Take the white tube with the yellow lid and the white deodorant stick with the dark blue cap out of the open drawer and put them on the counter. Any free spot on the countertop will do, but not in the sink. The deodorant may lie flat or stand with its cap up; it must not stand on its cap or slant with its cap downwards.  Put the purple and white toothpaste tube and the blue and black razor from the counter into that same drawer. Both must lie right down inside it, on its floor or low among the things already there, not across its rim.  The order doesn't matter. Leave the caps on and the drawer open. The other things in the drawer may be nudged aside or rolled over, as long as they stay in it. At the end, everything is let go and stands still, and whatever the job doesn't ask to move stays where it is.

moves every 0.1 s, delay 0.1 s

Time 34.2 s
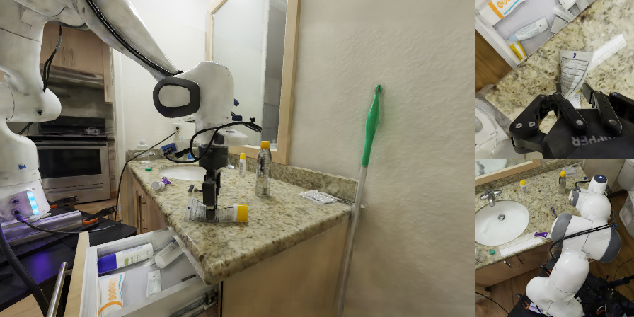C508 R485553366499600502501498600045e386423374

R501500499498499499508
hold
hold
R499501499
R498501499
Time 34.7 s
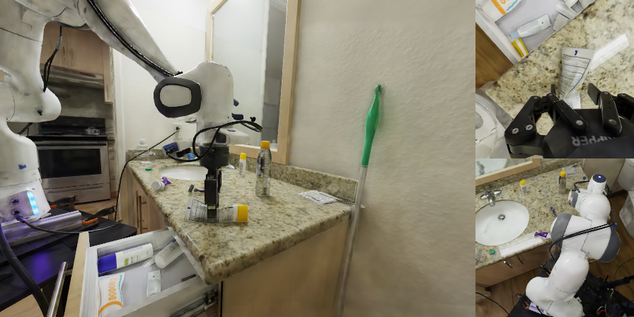C508 R486553366500600500499500600057e386423375

R498501500
R498501500
R498501501
R498501501
hold
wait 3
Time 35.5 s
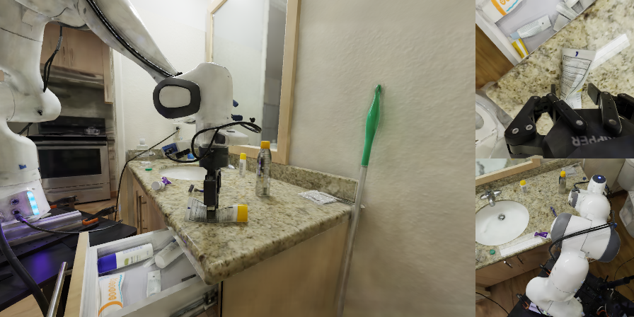C508 R485553366500600500500500600057e386423375

R500492500
R500485500
R498466500502498500500
R495449500503497501500
R475447499509491503485
R456452498515484505485
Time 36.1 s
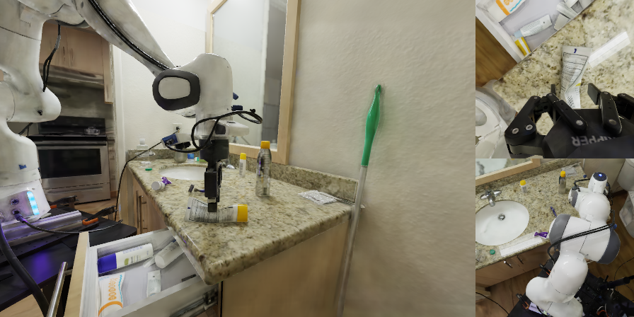C508 R486546366502600500499500600056e382421375

R434469494520479507487
R418484491523475508500
R410493493525473507500
R408495496526473506500
R414500499527472506500
